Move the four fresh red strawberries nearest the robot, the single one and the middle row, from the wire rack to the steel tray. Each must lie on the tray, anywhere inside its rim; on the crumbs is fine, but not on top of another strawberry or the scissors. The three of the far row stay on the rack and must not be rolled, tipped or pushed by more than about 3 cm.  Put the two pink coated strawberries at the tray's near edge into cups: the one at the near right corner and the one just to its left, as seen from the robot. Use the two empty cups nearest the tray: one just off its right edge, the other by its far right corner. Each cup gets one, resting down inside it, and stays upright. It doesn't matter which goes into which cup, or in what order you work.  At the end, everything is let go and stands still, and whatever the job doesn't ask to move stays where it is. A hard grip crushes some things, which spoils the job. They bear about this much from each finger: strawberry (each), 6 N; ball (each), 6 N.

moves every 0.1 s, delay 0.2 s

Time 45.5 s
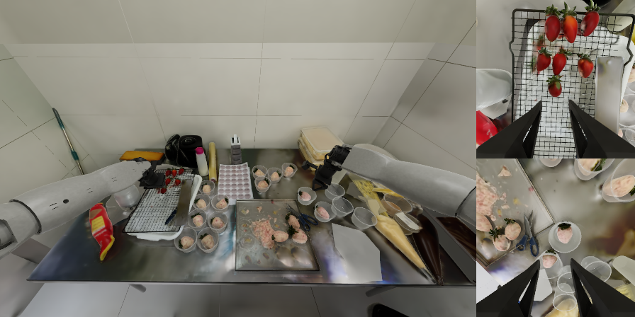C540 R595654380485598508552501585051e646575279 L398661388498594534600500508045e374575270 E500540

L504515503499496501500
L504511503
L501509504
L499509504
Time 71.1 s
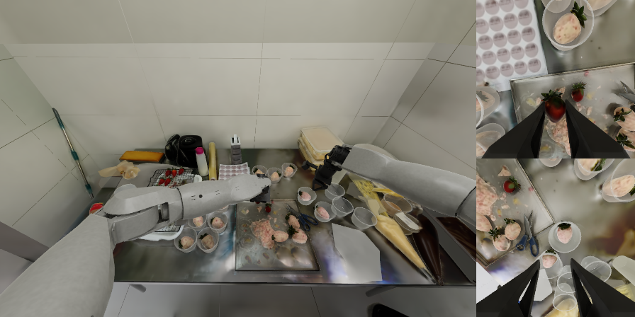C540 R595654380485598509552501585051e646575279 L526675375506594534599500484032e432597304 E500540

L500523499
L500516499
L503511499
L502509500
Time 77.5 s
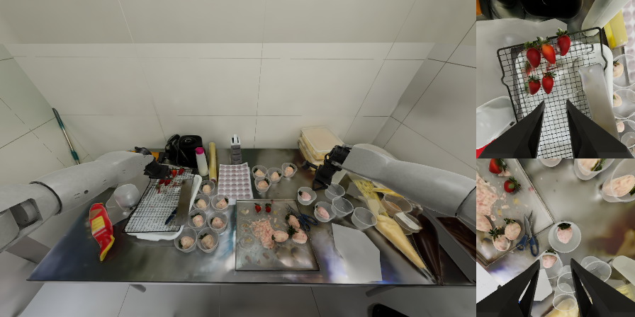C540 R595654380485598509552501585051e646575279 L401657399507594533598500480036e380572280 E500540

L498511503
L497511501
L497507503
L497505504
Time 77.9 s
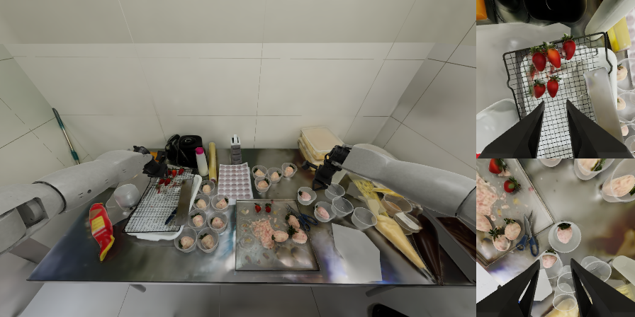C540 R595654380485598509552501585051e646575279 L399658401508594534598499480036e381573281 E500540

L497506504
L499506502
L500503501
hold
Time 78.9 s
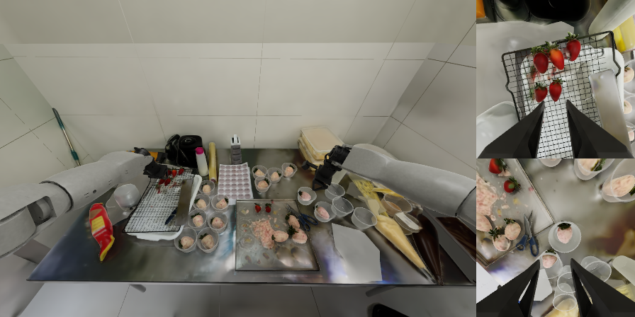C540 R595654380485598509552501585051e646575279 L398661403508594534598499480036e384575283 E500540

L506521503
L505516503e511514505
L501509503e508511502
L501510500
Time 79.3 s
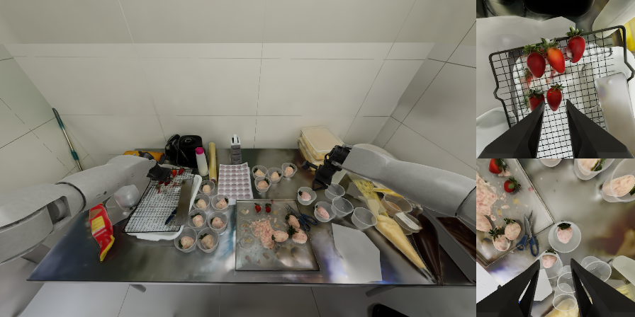C540 R595654380485598509552501585051e646575279 L399668405507594534598500480036e388578285 E500540

L500511499
L501507502
L502507503
L502508502
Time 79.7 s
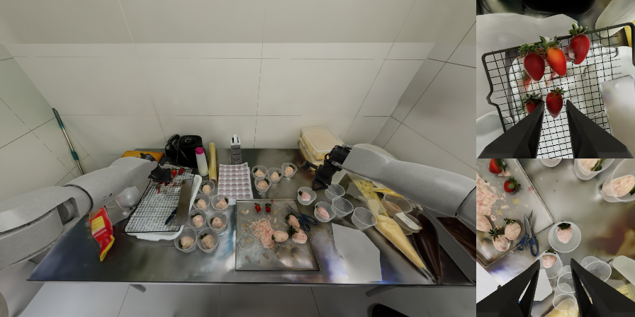C540 R595654380485598509552501585051e646575279 L399671406508594534598499480036e390582286 E500540

L501508501
L501504501
hold
hold
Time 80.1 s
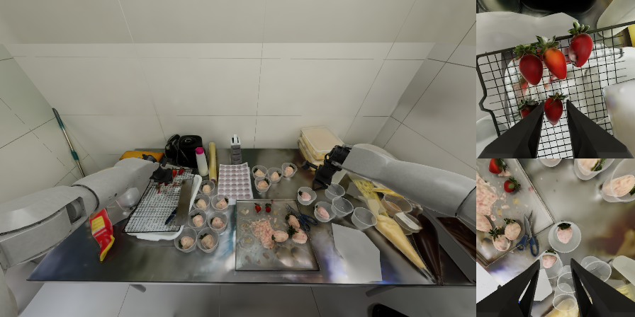C540 R595654380485598509552501585051e646575279 L399674407508594534598499480036e392583288 E500540

hold
L500499499500499500490
L500499499500499500490
L499500499499500500495
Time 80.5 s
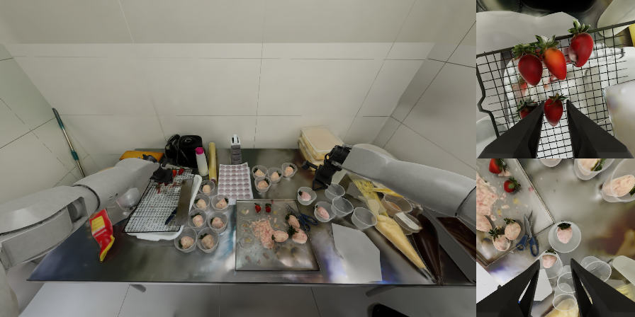C540 R595654380485598509552501585051e646575279 L399674407507594534598499480034e392583288 E500540

hold
hold
hold
L501489500
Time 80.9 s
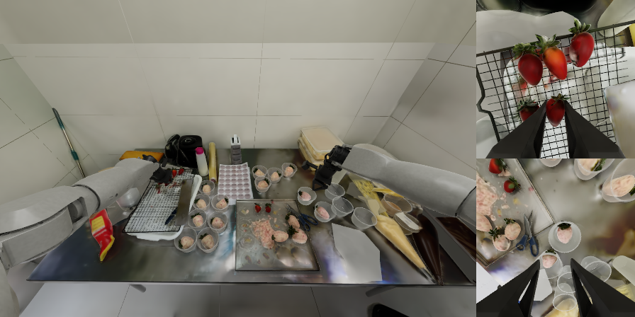C540 R595654380485598509552501585051e646575279 L399674407508594534598499480028e392583288 E500540

L500480500
L500476500
L497473501
L496480502
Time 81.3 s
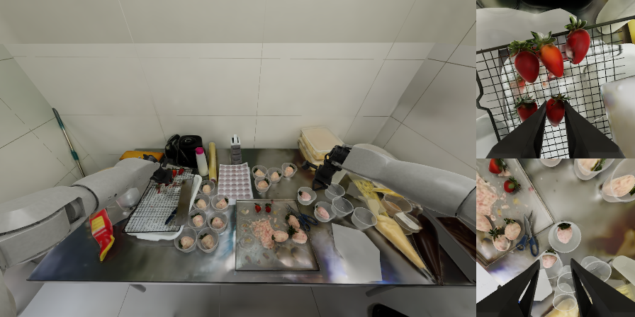C540 R595654380485598509552501585051e646575279 L400673406507594532598499479028e391582287 E500540

L498489502
L499496501
L500497500
L500498500
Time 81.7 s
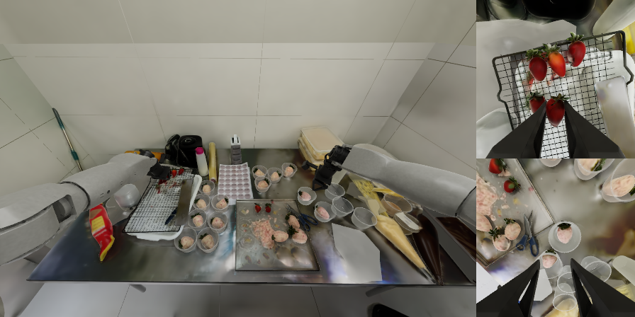C540 R595654380485598509552501585051e646575279 L399667407507594533598500480028e389579286 E500540

hold
L513499496
L526499493
L539499491500500499500
L538502489
L538502488
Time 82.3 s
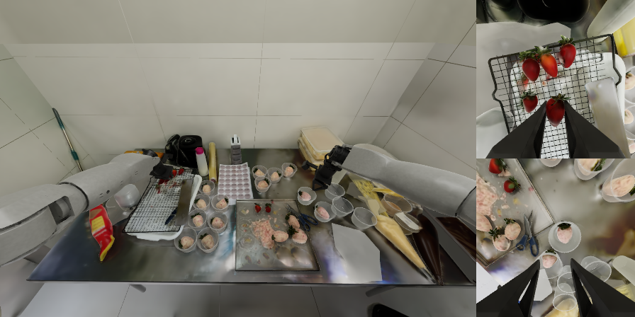C540 R595654380485598509552501585051e646575279 L405665406506594534598500481028e388580285 E500540

L536502488
L535501489
L535501489e499496501
L536501489500500500500e500494503
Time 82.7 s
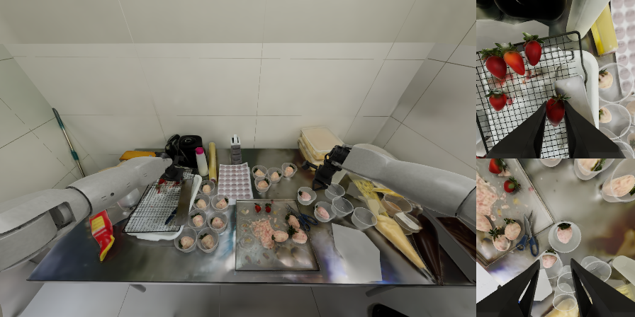C540 R595654380485598509552501585051e646575279 L420666402506594534598500481028e388582284 E500540

L536499490
L537493495
L540494494
L540499491500500499500
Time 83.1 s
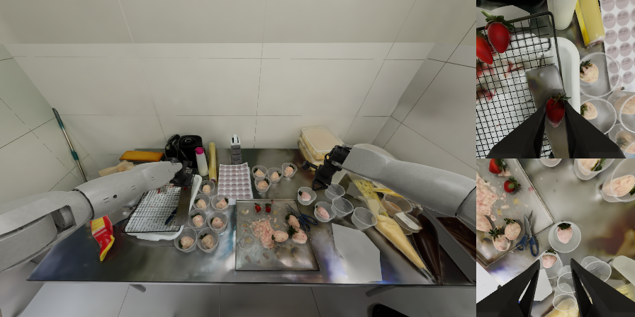C540 R595654380485598509552501585051e646575279 L432668396505595532598501482028e388582284 E500540

L540500490
L539502489e508500507
L540501490e508499508
L539500491
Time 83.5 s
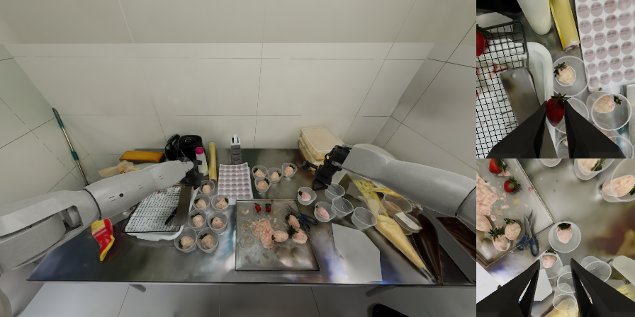C540 R595654380485598509552501585051e646575279 L446667393505594533598500483028e391584286 E500540

L539497493
L540496493501500499500
L540498491
L540498491
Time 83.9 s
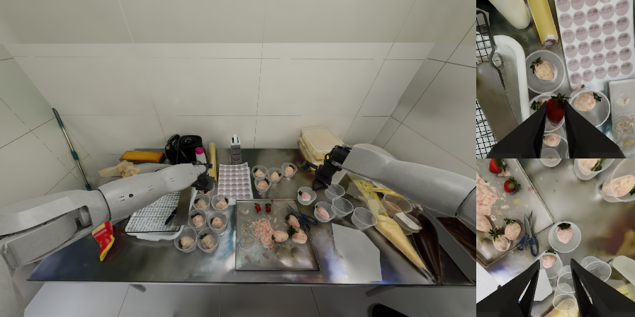C540 R595654380485598509552501585051e646575279 L458668389505595532598501482028e394585288 E500540

L540500490
L540500490500500499500
L540499490
L540499490
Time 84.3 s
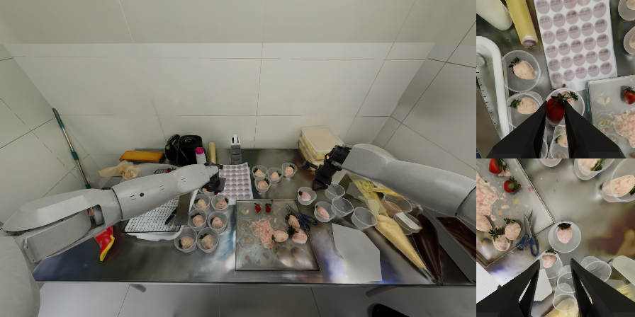C540 R595654380485598509552501585051e646575279 L474667385505594533599501483028e399587292 E500540

L540499490501500500500
L540499490e519502511
L541499489e520502512
L540501490500500499500
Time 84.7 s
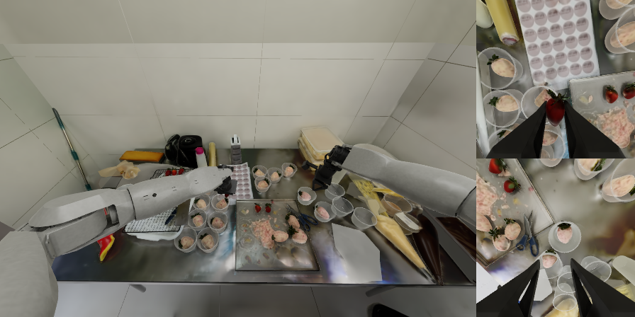C540 R595654380485598509552501585051e646575279 L488667382505594534599501484028e406590295 E500540

L538502491
L536510491
L534515492
L527526493
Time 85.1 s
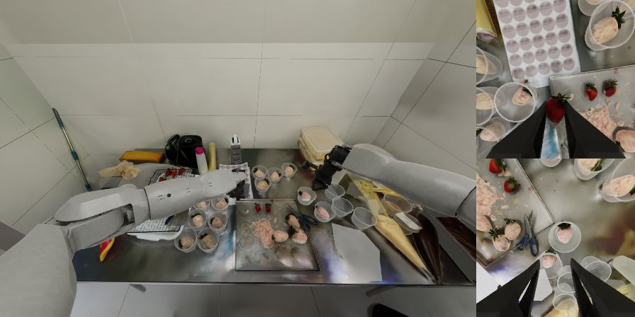C540 R595654380485598509552501585051e646575279 L503668377505594534599500484028e414592298 E500540

L519530495
L510522496
L506519497
L502518500
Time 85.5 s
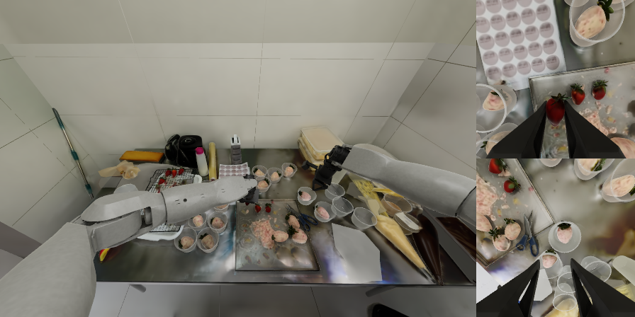C540 R595654380485598509552501585051e646575279 L513677375506594534599500483028e422597300 E500540

L500519502
L501514501
L503511500e506510496
L502509500e505509496
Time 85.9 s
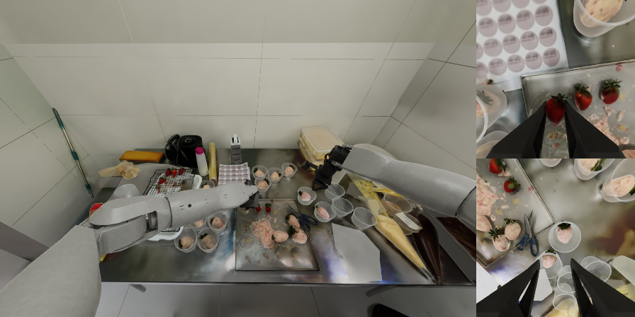C540 R595654380485598509552501585051e646575279 L513684375506594534599500484028e424601299 E500540

L500513497
L501509499
L501507501
L501507500
